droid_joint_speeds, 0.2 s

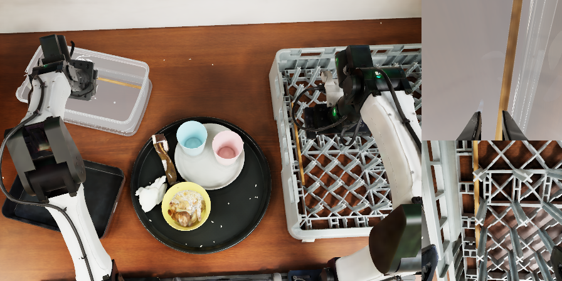R joints 0 98 87 -75 -1 -1, 330 -249 163, 8 2 -100, 2 -100 -1, 89. L joints 14 140 112 -35 12 -69, 568 344 26, 48 -12 -87, 86 -17 49, 17. Camera 33 28 902, 36 -1 -93, -4 -100 0

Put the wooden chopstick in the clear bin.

[0.00, 0.00, 0.00, 0.00, 0.00, 0.00, 0.06, 0.00, 0.00, 0.01, -0.01, 0.00, 0.00, 0.81]
